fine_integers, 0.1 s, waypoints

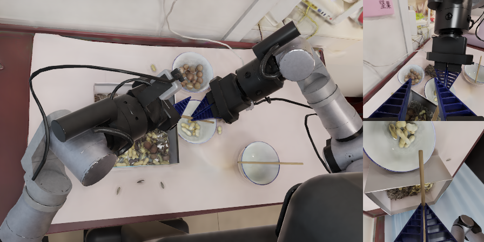R 323 -58 178, -26 49 -83, -96 -14 23, 5. L 362 4 275, 49 -81 -33, -85 -53 4, 44. Camera 150 201 862, 22 -30 -93, -7 -95 29
32303,-5765,17824,-20784,19278,8191,518,36242,373,27479,19123,-10261,13322,4387

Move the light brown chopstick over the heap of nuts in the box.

35229,-12395,18824,-21307,15861,8197,0,32760,-3384,28479,17105,-11625,12974,3149
